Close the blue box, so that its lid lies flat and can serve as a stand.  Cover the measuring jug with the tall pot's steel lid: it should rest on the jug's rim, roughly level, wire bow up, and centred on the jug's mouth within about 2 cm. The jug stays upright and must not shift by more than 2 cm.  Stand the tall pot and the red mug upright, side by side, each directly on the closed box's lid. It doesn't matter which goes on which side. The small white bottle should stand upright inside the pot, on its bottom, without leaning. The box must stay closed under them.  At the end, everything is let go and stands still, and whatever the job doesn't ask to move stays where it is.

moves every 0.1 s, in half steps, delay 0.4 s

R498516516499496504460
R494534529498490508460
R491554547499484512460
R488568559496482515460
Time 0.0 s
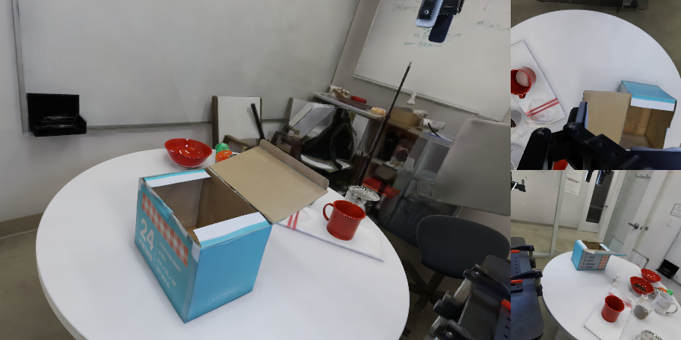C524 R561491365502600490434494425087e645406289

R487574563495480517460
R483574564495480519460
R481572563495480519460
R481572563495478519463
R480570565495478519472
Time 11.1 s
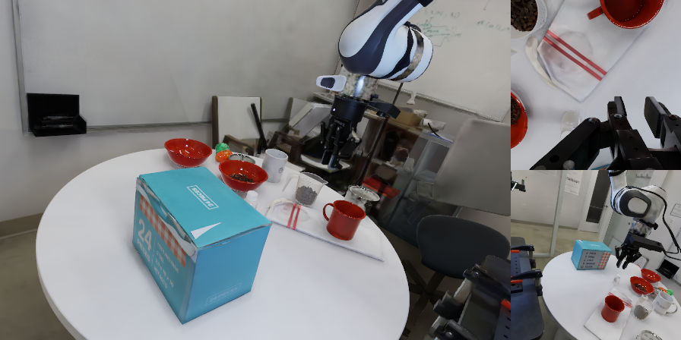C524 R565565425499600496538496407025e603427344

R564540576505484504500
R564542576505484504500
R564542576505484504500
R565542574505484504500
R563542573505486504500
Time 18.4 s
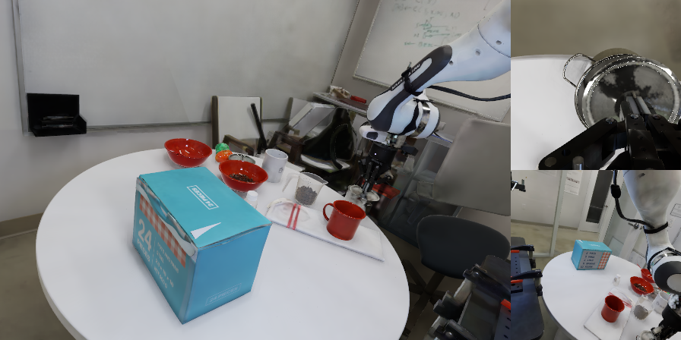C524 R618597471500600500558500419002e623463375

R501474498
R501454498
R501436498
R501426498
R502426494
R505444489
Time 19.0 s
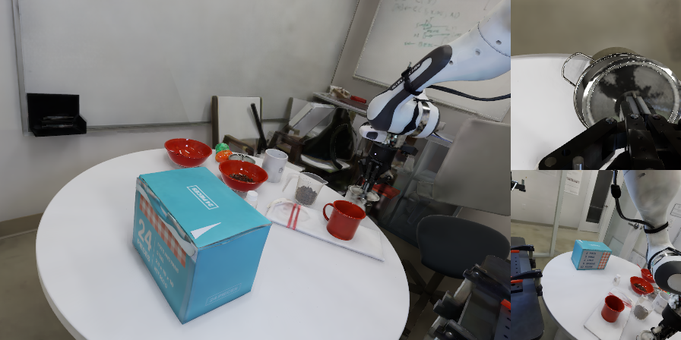C524 R618597470500600500558500419002e623463375

R506462485
R507476481
R508482479
R507484481
R507482483
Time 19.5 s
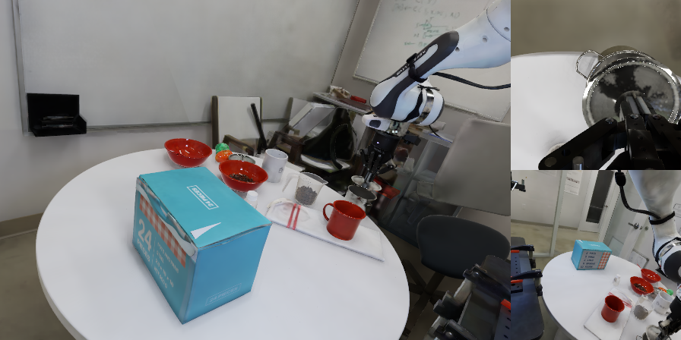C524 R617589473499600500558501419002e623459374

R506482485
R506486487
R506494491
R505500497
R504504501
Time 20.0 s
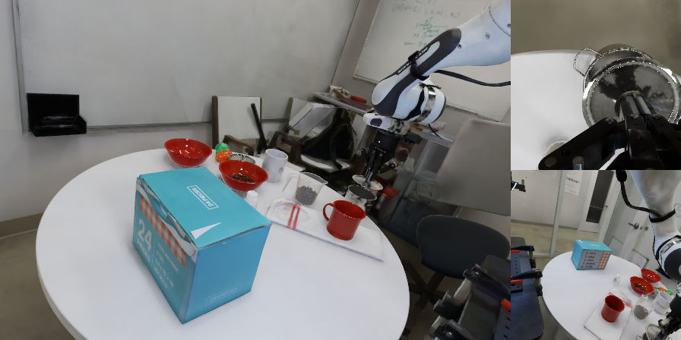C524 R617588472499600499558500418002e623458373

R503506505
R500504506
R500504508
R500502506
R500504506
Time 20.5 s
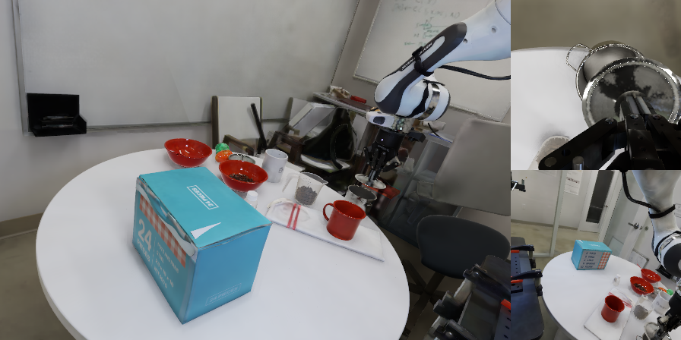C524 R618586469499600499558499419002e624455372

R501504504
R501504504
R499504504
R499504504
R499504504
R499504504
R499504504
R499502504
R498500506
R498500506
R499500504
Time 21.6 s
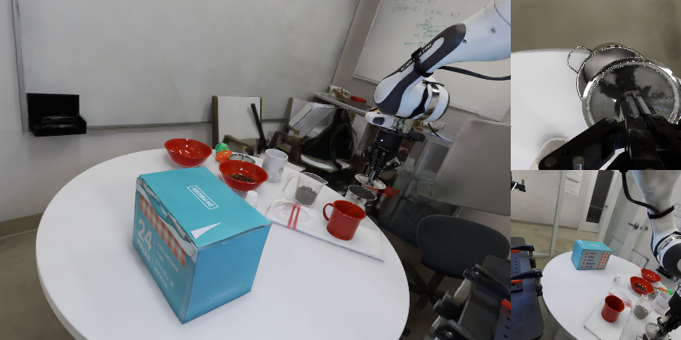C524 R618586470500600500558500419002e623455372

R479496501500504500497
R457492497500508500497
R433488496500512500497
R417484494500514500497
R411482492498516499497
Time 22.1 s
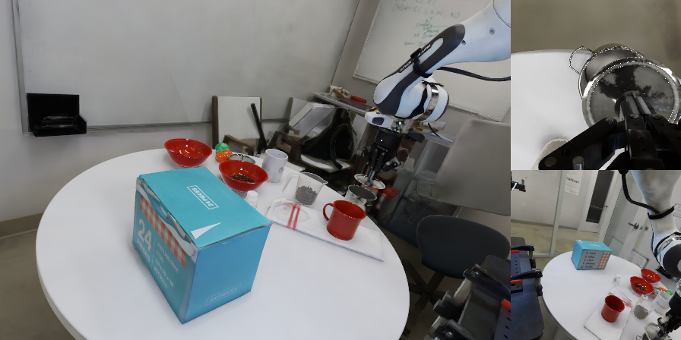C524 R618586470500600500558500419002e623455372

R413480491498516499497
R416480487496516499497
R419482486496518501497
R421486487496518501497
R421488487496520501497
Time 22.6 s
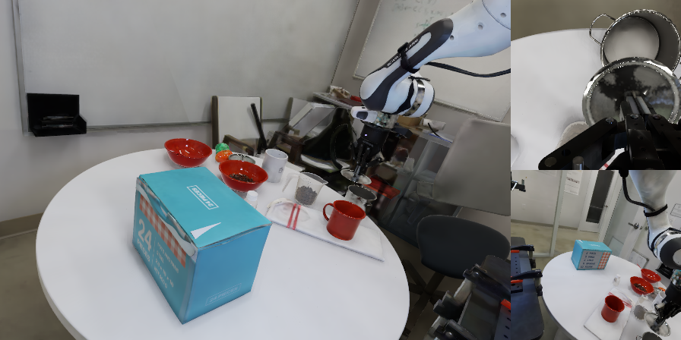C524 R602584471500600502551502414002e617455371

R420496489494522500497
R420502489494526500497
R430508491494524500497
R438514493496520501497
R452520495495516503497
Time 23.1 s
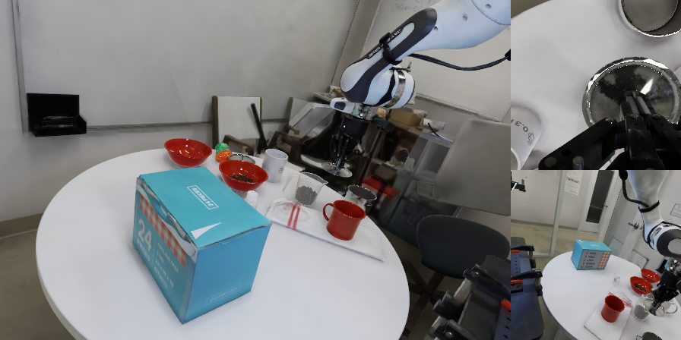C524 R587582469500600502542502409002e610456369

R464524496495514503497
R476526496495510503497
R485526496495508503497
R488522497495506503497
R490520497495504503497
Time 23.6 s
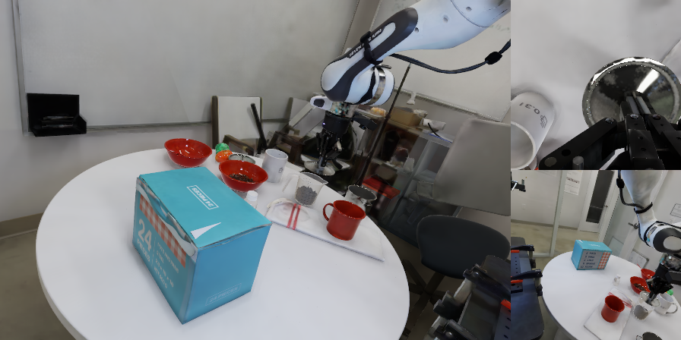C524 R574584468501600503531502405002e604460369

R492512498495502505497
R495512496495502505497
R495512496495502505497
R495510495495502505497
R497512495495502505497
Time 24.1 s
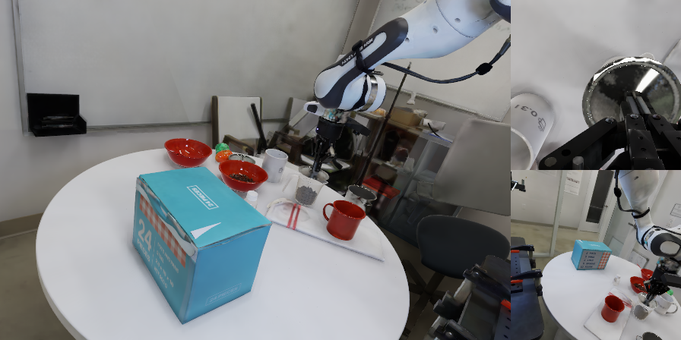C524 R571589468502600502528502404002e602464369

R497514495495504505497
R497510497495504505497
R497506497496504505497
R497500497496502505497
R497498497496502505497
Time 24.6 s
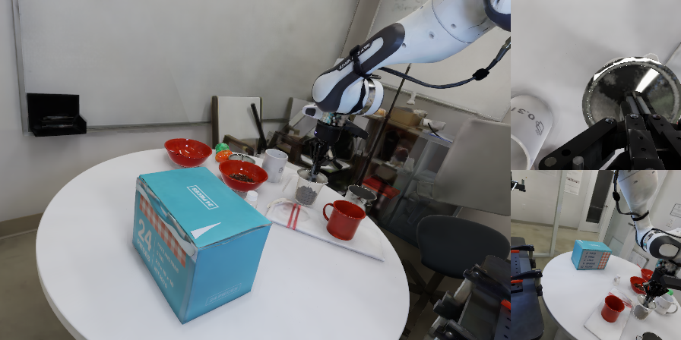C524 R571591468502600502528501404002e602466370

R497498497496502505497
R497498495496502505497
R499498496
hold
hold
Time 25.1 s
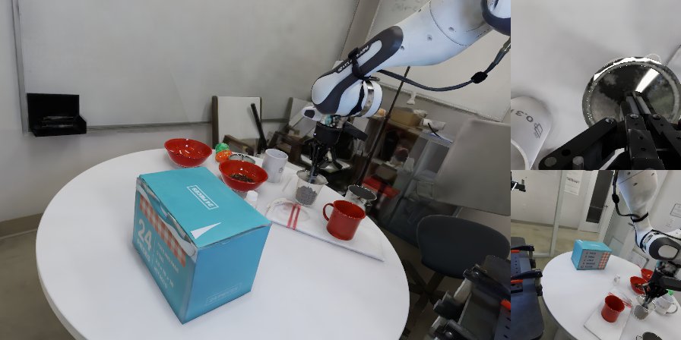C524 R571592468502600502528501404002e602467370

R501498496
hold
hold
hold
R502498501498500499521
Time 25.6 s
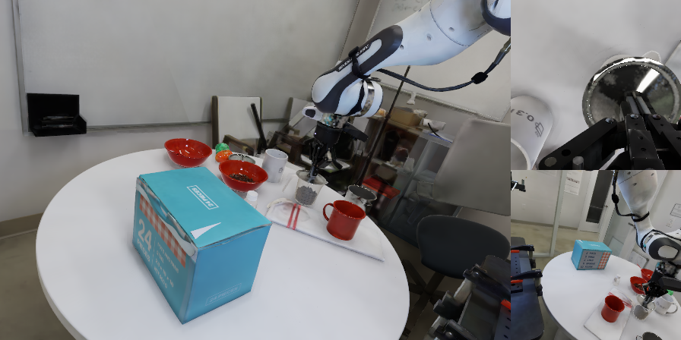C524 R570592468500600501526501404002e602467370

R502498501500500500521
R502498501500500500520
R500500500500500500511
hold
hold
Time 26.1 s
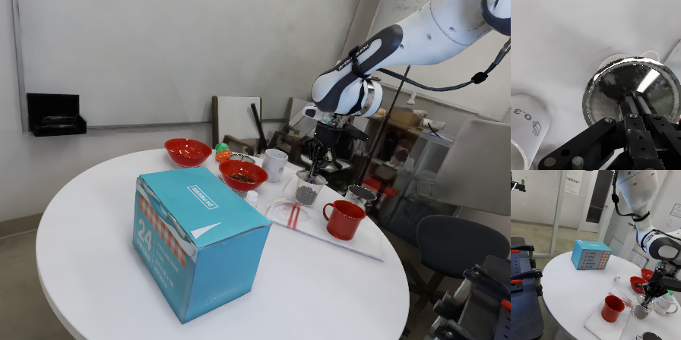C524 R570592468500600500527500404008e602467370

hold
R503480497
R506460491500504500500
R524452471498514499512
R543450448496526499512
R558460425494540500509
R566468410494546498500
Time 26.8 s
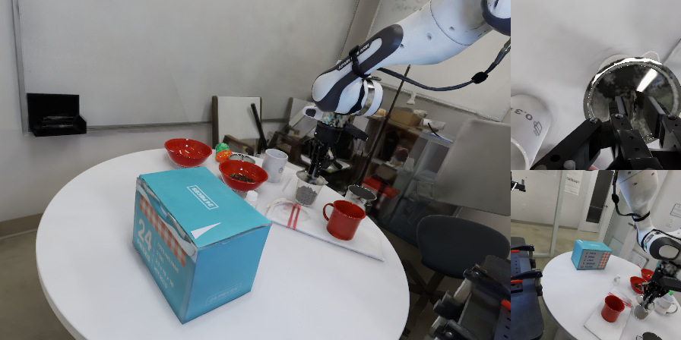C524 R571592468500600500527500404024e602466370

R567478406496548499500
R565484406498546499500
R557490412501540498500
R551492419501536498500
R542492429502530499500
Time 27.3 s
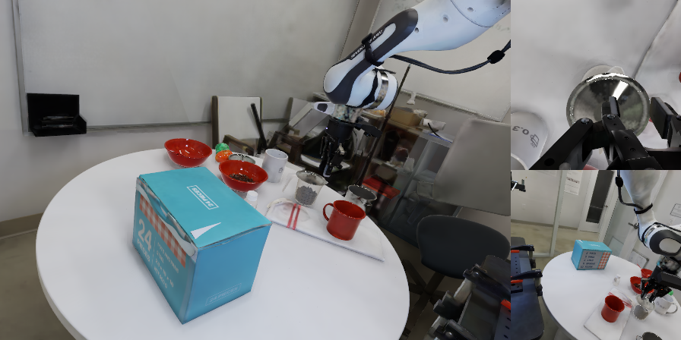C524 R578586462500600497512497401035e604457368

R536492437502526499500
R529492448502522499500
R523492454502520499500
R519492462505518497500
R517492467505516497500
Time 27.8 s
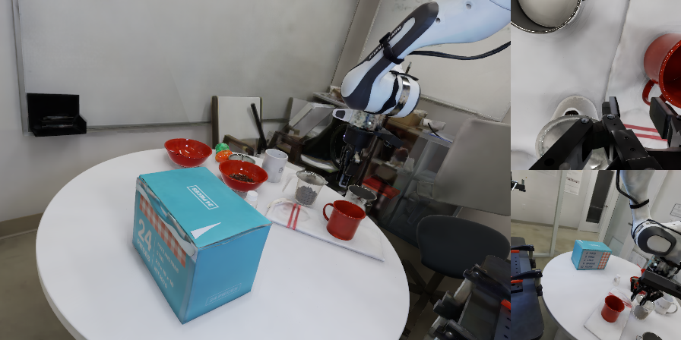C524 R589587449499600494490494401035e606447364

R512492472505512497500
R511492474504512499500
R511492476504512499500
R508492479504512499500
R510492478505512497500
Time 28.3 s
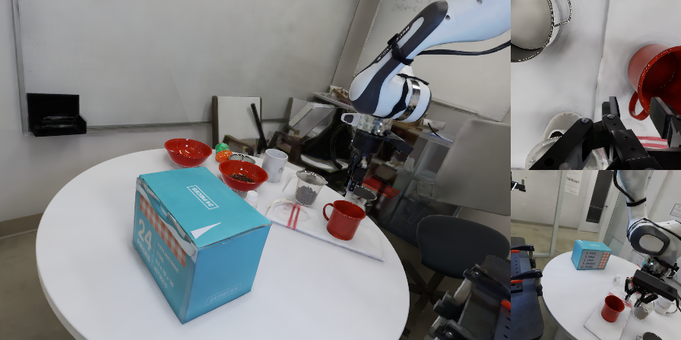C524 R592587445499600493483493402035e607444362

R511492476505512497500
R510492480505512497500
R507490483504510499500
R504490486504508499500
R501490488504506499500
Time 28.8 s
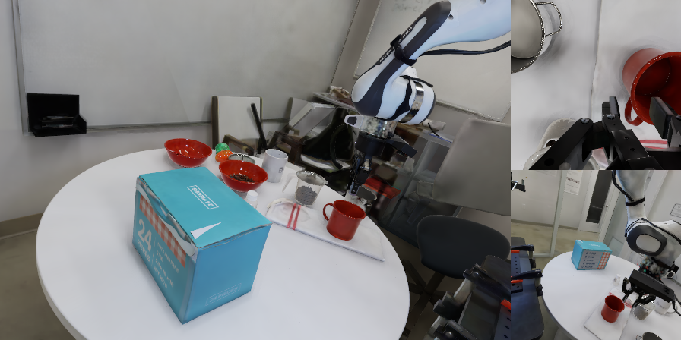C524 R594588442498600493479493402035e608443362

R501490488505506497500
R501490488505506497500
R501490490504504499500
R500492492
R502494494
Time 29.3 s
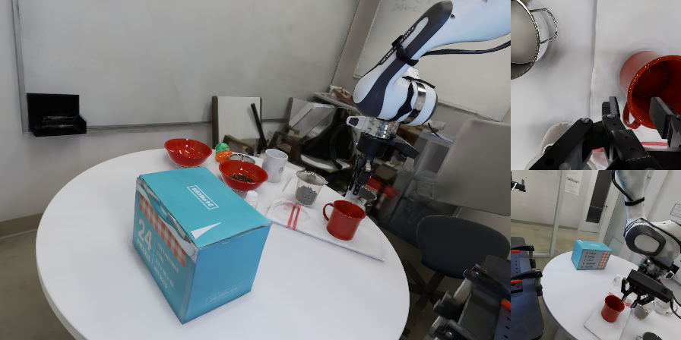C524 R594588442498600493478493403035e608443362

hold
hold
R501502502
R501504504
R499504504
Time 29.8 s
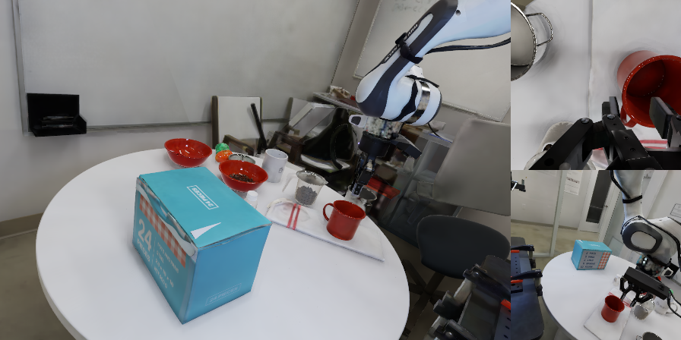C524 R594586440498600495475495403035e608441360

R499504504
R499504504
R499504504
R501504504
R501504504
R501504504
R501504504
R501504504
R501504504
R501504504
R499502504
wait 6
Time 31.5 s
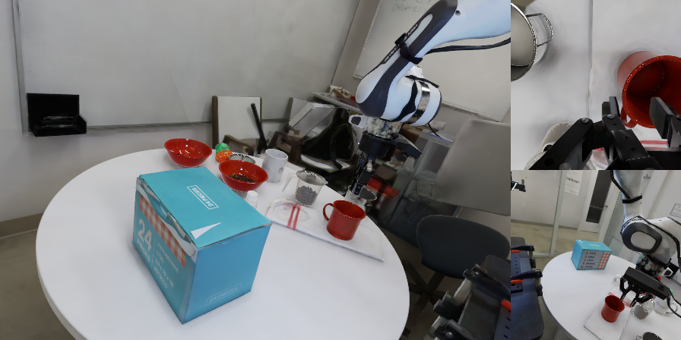C524 R594586440498600495475495403035e608441360

R501518498
R501536498
R500548500
R498556501
R495550503
R493544504
R491534504
R490526506
R492516506
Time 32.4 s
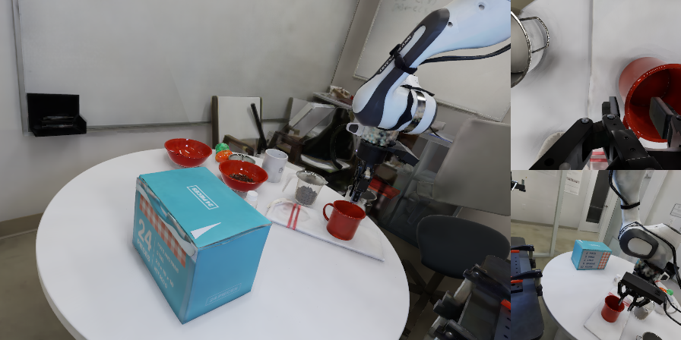C524 R595593440500600495476495403035e607444362

R493514504
R493516504
R493514502501504504500
R493516502501504504500
R491518502498504506500
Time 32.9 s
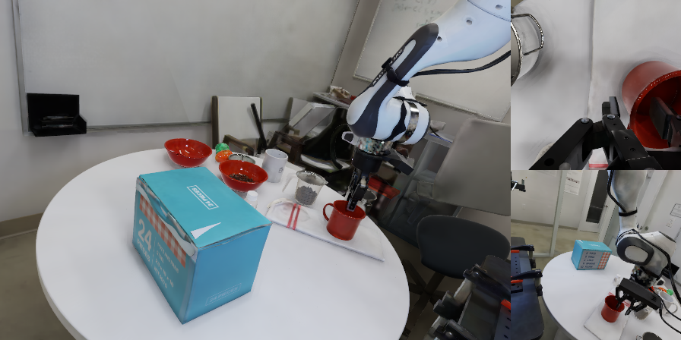C524 R595599440501600495477495403035e605449364

R491514502498504506500
R491510502500504506500
R493506502500504506500
R491504502500504506500
R492502500498504506500
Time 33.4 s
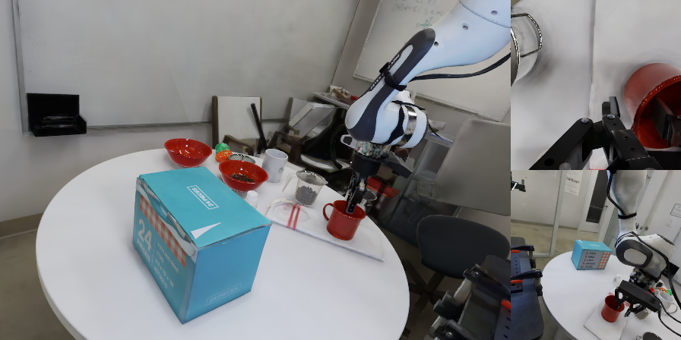C524 R595601440502600495477496403035e605450365

R492502500498504506500
R494502500499504504500
hold
hold
hold
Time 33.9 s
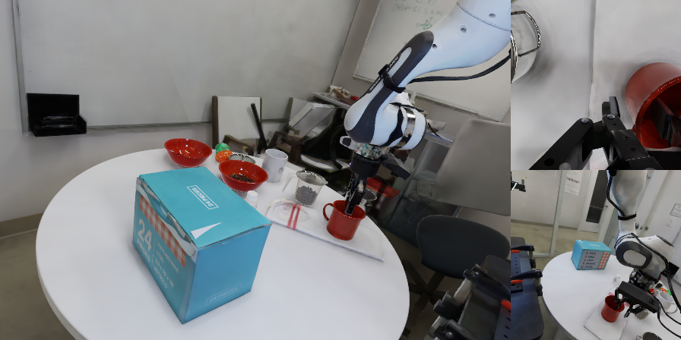C524 R595602440501600495477495403035e605451366

R498500499499500502464
R498500499500500500464
R500500500500500500467
R500500500500500500477
R502500501500500500486
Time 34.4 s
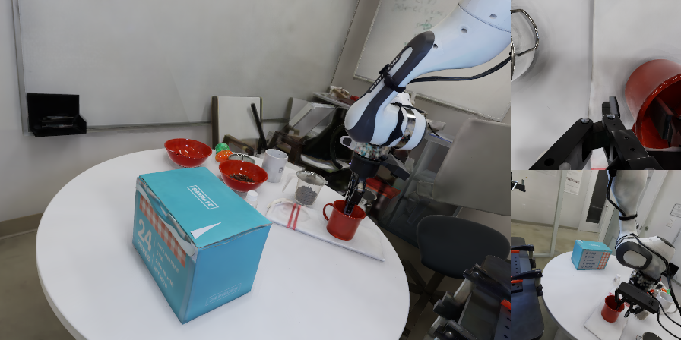C524 R594602440499600495475495403034e606451366

R502500499500498500494
R502500501500498500494
R502500501500498500494
R502478501
R502456501
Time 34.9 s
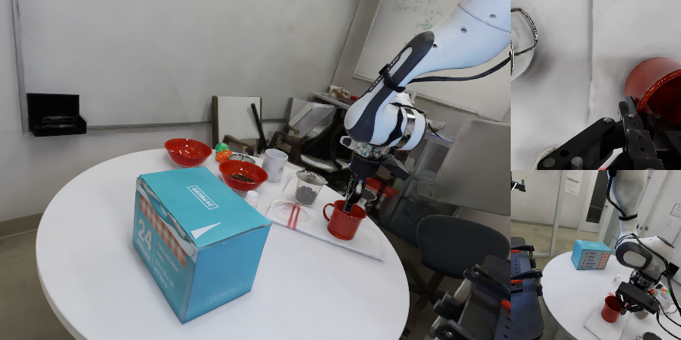C524 R594602440499600495475495403005e606451366

R502428499
R504404495
R506396487
R510396478
R512422470495498496494
R513448466495498495494
R513470466496496493494
